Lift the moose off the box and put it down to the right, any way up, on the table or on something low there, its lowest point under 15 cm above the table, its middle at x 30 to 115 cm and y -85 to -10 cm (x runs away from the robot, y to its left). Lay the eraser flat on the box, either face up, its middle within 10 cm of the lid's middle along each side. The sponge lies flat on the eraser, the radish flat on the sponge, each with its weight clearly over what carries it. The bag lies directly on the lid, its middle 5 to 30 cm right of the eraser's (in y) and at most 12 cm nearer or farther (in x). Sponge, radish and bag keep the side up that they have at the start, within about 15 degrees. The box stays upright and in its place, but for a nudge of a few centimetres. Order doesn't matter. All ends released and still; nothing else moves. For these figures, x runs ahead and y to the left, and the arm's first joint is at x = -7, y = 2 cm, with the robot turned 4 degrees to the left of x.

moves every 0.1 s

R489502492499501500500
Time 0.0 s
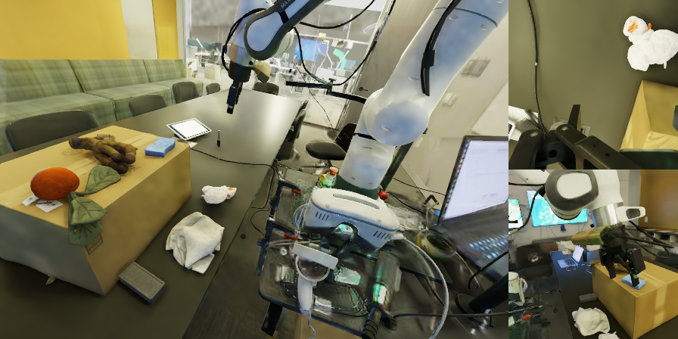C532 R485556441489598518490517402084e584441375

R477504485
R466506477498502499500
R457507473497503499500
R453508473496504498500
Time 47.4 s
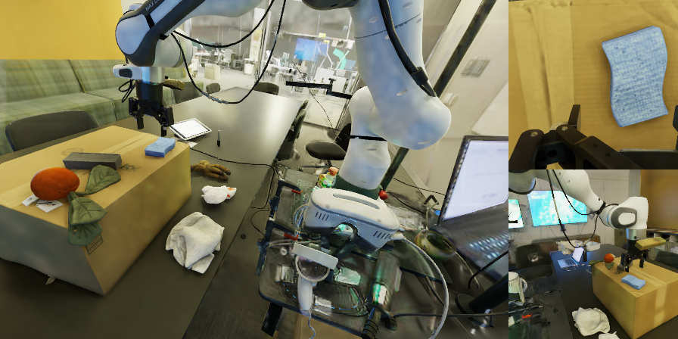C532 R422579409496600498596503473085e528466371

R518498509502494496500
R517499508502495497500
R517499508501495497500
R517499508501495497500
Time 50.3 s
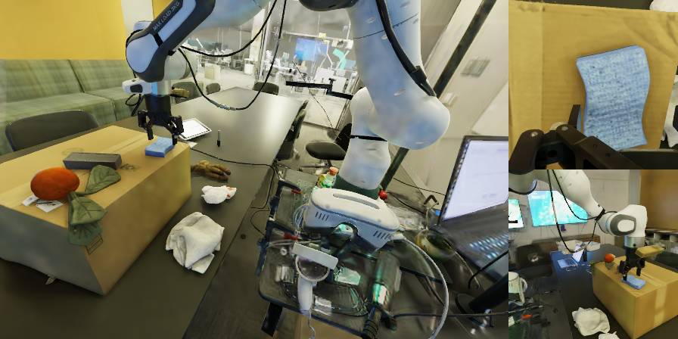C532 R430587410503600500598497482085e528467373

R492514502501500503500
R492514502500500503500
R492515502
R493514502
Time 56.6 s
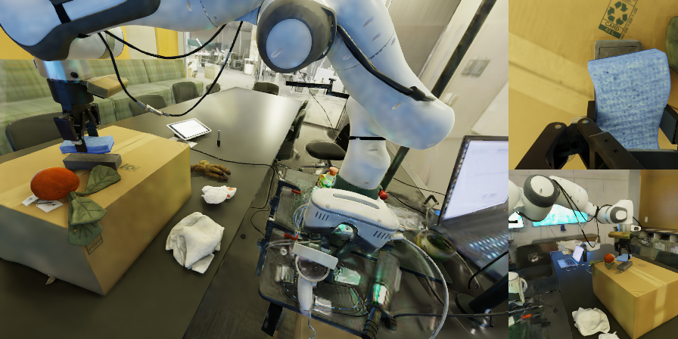C532 R395577372501600500517500401058e513490359

R495502503500506500490
R496502504500505500490
R496502505500504500490
R497502505500504500490
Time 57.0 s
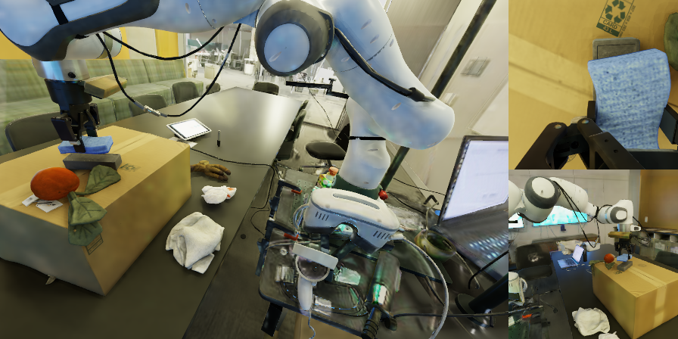C532 R395577372501600500515500401058e513491360

R497502505500503500490
R498501503
R499501501
hold
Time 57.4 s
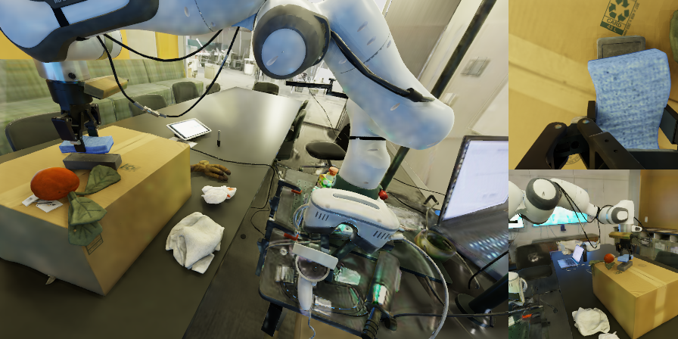C532 R394578373501600500513500401058e512492360

hold
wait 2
R500506499
R500511499
R500515499500501500490
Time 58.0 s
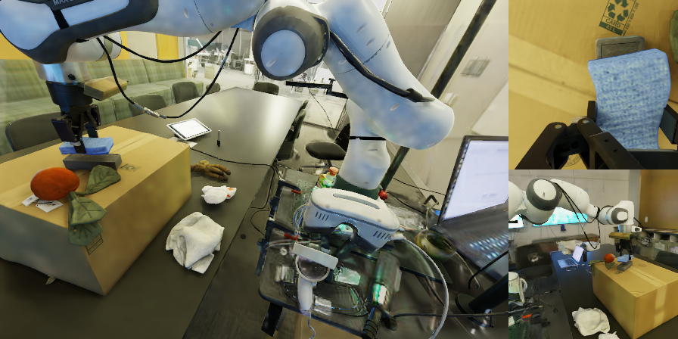C532 R394579373502600500513500401058e512493360

R499512499
R498511500
R496510500
R495510500
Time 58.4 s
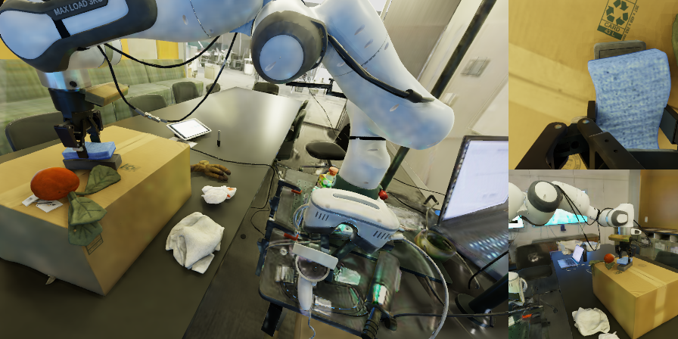C532 R395582373503600500512500401058e512494360

R495511500
R495511501500501503490
R495509501499501503490
R496506501
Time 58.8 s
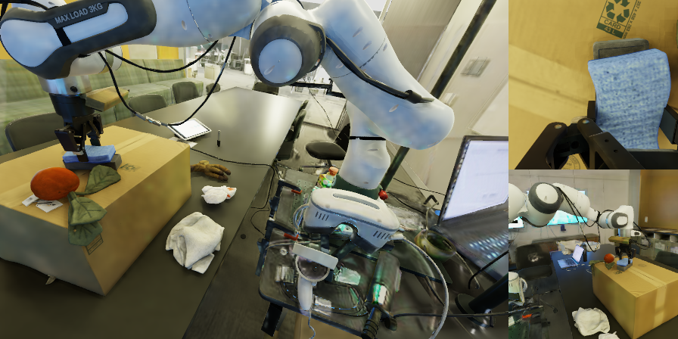C532 R395585372503600500511500401058e511495360

R497503501
R497502501
R497501501
R497501500500500502527
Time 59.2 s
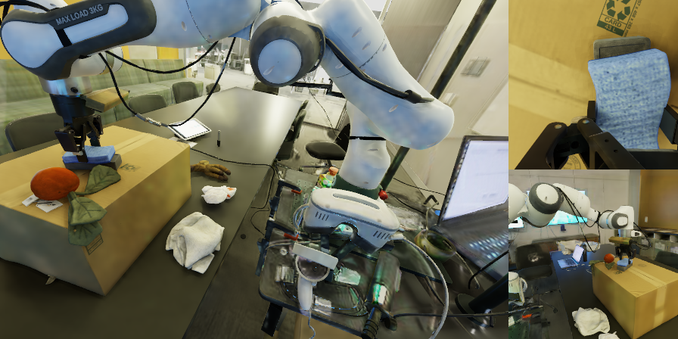C532 R394585373502600500511500401058e511496360

R499501501500500502527
R500502501500500501527
R502501501500500500520
R503500500500500499511
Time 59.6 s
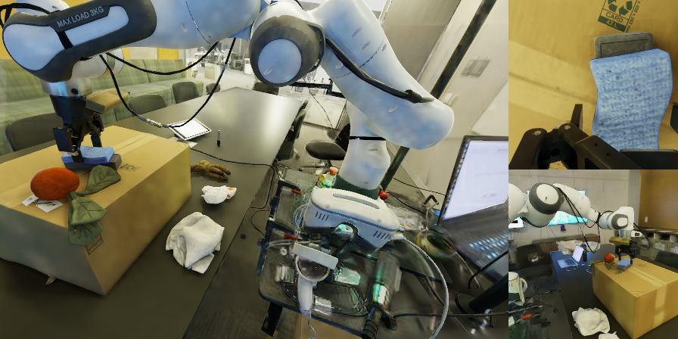C532 R393586373500600500511500401083e511496360

R503499500
R502499500
R502498500
R502498500
R502498500
R502498500
R502498500
R502498500
R502499500
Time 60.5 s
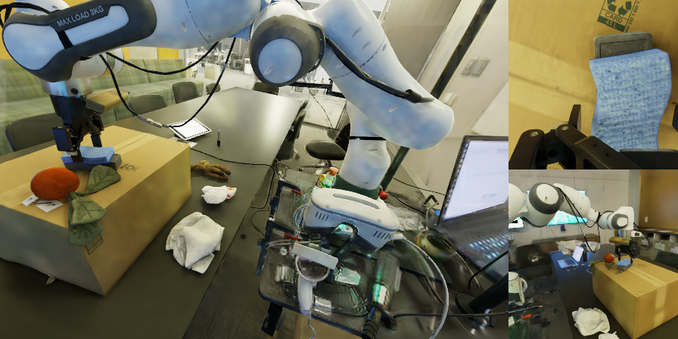C532 R393586373500600500511500401084e511495360

R502499501
R502500501
hold
hold
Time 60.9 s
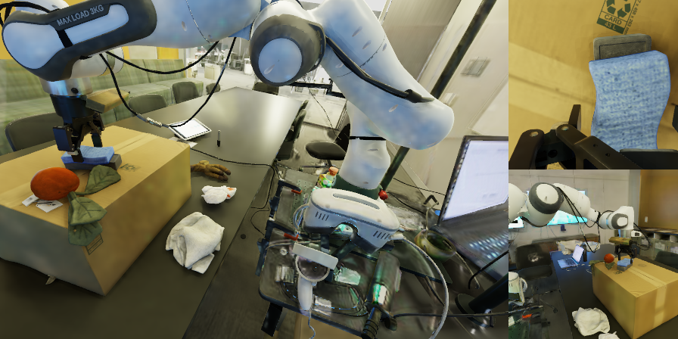C532 R394585373501600499511499401084e511495360

hold
hold
hold
R500489500
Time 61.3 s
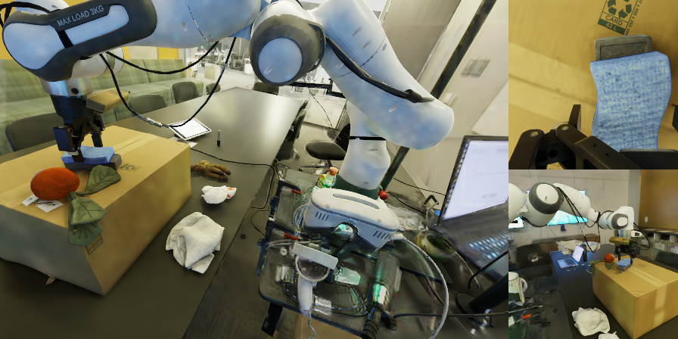C532 R394585373501600500511500401084e511495360

R500477500500501501500
R502461492500502501500
R503448485500503502500
R507458471500504502500
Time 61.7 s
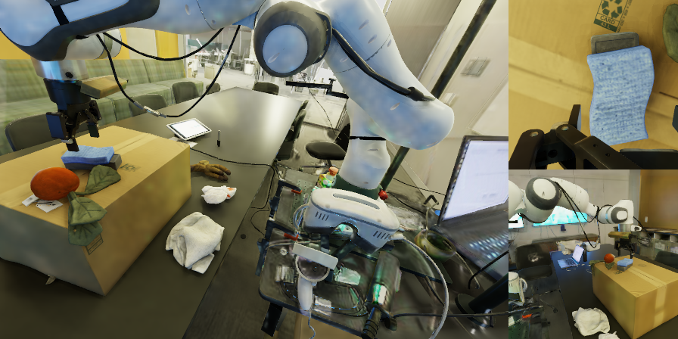C532 R393575371500600500509500400084e513491360

R511473459500503501500
R514489455501503500500
R515501453501503500500
R514506454501503501500
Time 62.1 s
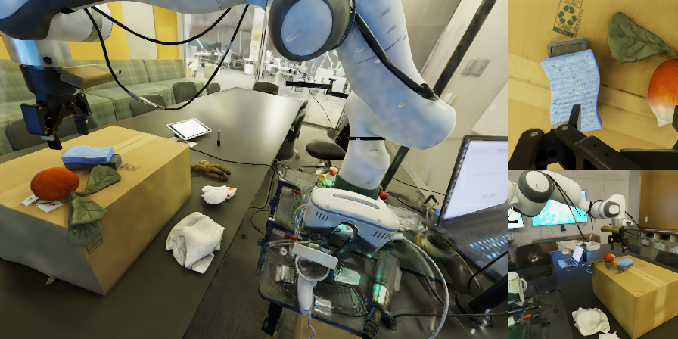C532 R397569357500600499507499400084e517485355

R511506458501503502500
R510504461501503503500
R508502466501503503500
R506501471501503503500
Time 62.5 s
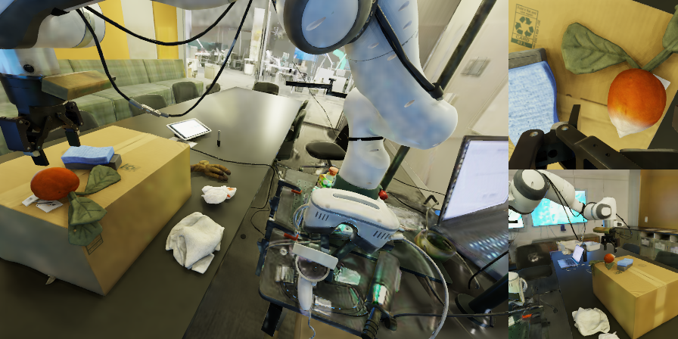C532 R401571345500600499505499400084e520482349

R504501476501503503500
R502501483500502503500
R500501487500502503500
R499500490500502503500
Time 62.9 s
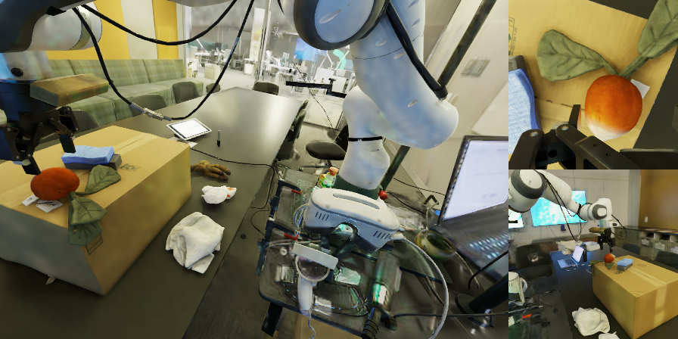C532 R403571338500600499504499400084e522480347

R498500491501502503500
R498500491501502503500
R498500491501501503500
R497500491501501503500
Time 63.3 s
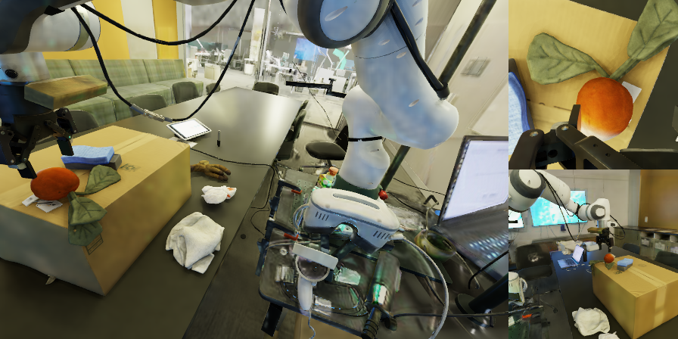C532 R404571335500600499503499400084e522480346

R497500492501501503500
R496500495501501503500
R496500498500501503500
R495500500500501503500
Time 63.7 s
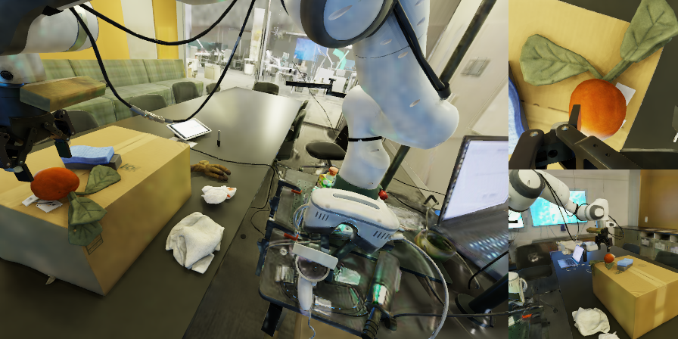C532 R405571333499600500503500400084e523479345

R495500501500501503500
R495500501
R494500500
R496500500
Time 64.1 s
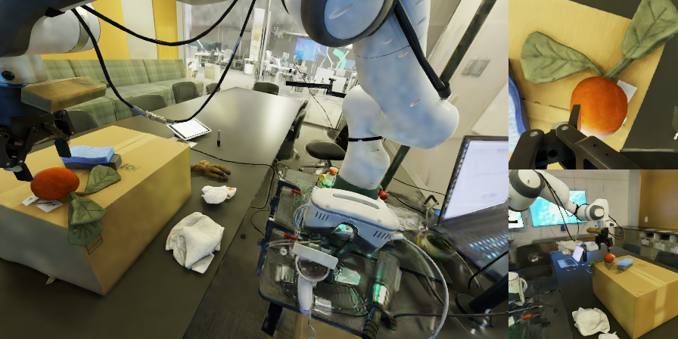C532 R404571333498600499503500400084e523479345

R497500499
hold
hold
hold
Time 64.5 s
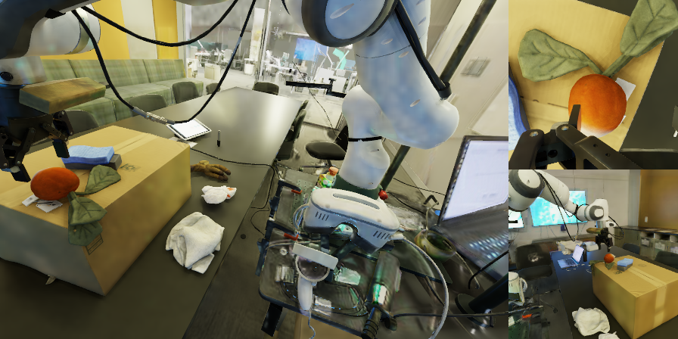C532 R403571333497600500502500400084e523479345

hold
hold
hold
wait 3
R495502505500505499500
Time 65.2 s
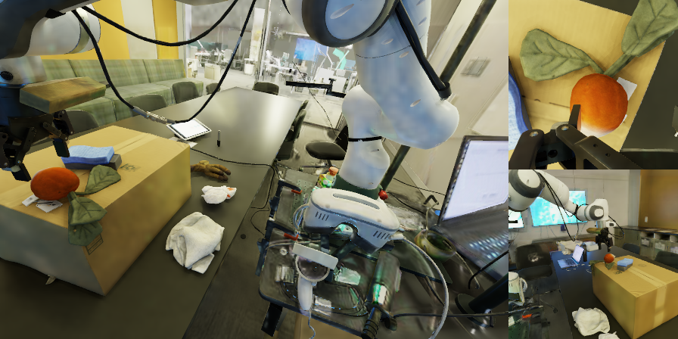C532 R403571333497600500502500400084e523479345

R489504511500510499500
R484511516500513499500
R480517517500515499500
R481526512500511499500
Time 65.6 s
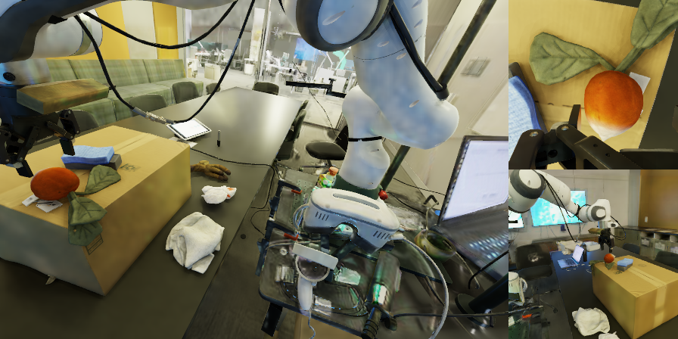C532 R401573338496600501489500401084e522481345

R485531506500506499500
R488531501
R488524497
R488519496
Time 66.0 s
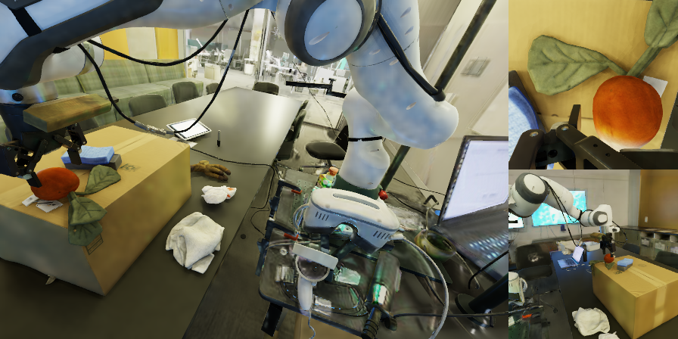C532 R401581340498600502486502401084e519485345

R488515496
R489514496
R489514496
R489514496
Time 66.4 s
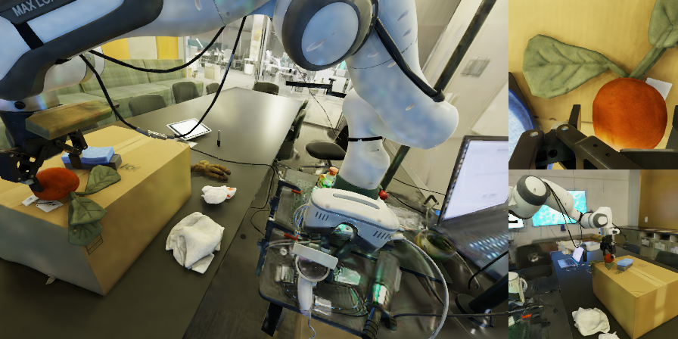C532 R400584340498600503486502401084e519487345

R489515496
R490515496
R490512496
R490509496
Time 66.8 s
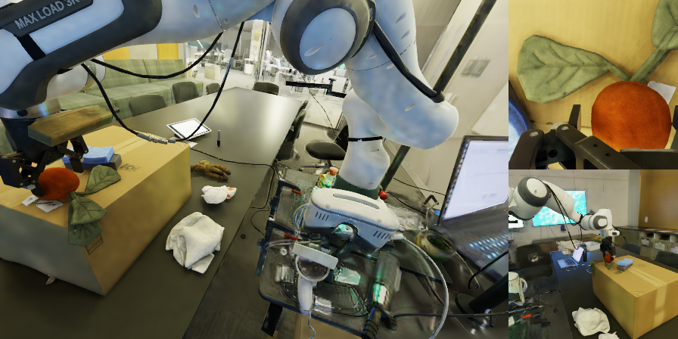C532 R400586340498600503486503401084e518488344

R490506496
R490505497
R490504497
R490504497
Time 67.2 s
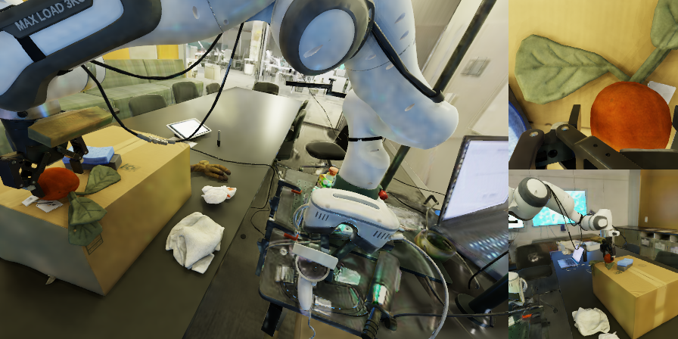C532 R400587340498600503486502401084e518488345

R491504497
R492503498
R495501498
R498499498
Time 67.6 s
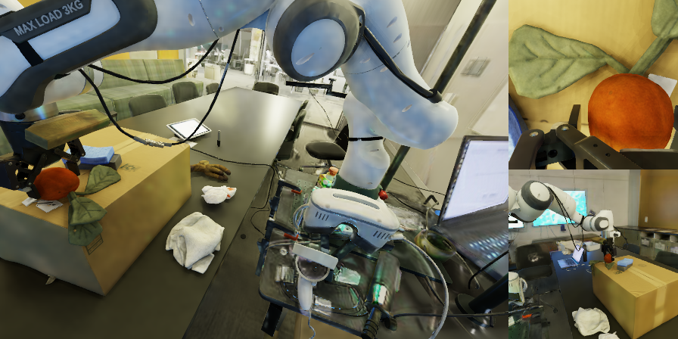C532 R398588339497600501485500401084e516491346

R500498498
R502498499
R503498500
R504499501
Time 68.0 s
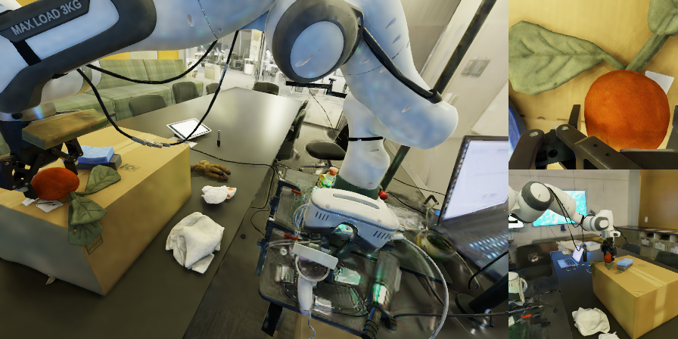C532 R397588339496600501486500401084e516491346

R503499501
R503499501
R502499501
R502499501
R501499501
hold
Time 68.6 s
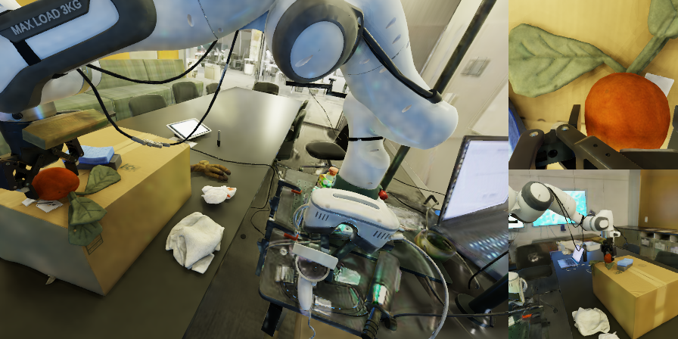C532 R398588339497600501486500401084e516491346

R501499501500500500460
R501499501500500500460
R501499501500500500460
R501499500500500500460
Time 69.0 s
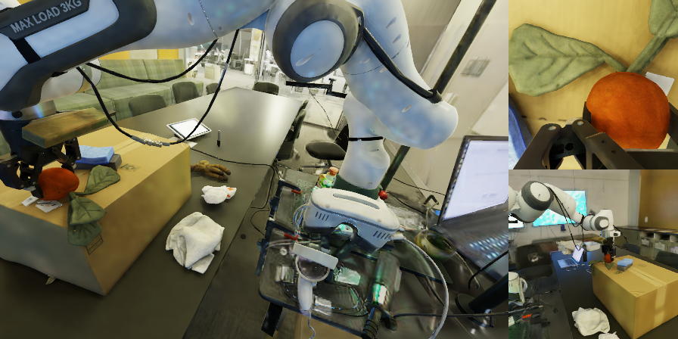C532 R397587339497600501486500401065e516491346

R502501500500500500460
R502501500500500500460
R502501500500500500460
R502501500
R502501500
R502501500
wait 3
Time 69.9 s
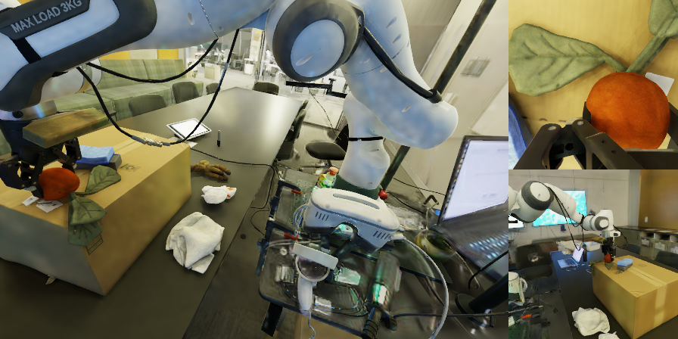C532 R398587339497600501485500401065e516491346

R501490500
R500478499
R499458500
R500440501
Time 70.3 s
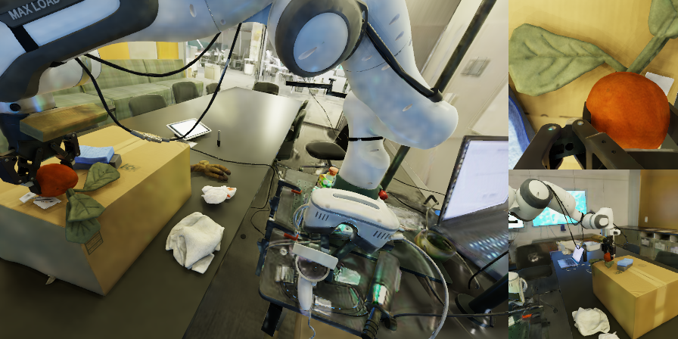C532 R398583338497600500485499401065e517488346

R497436516501499500490
R494438532502497500490
R490459545502496500490
R487479552502494499490
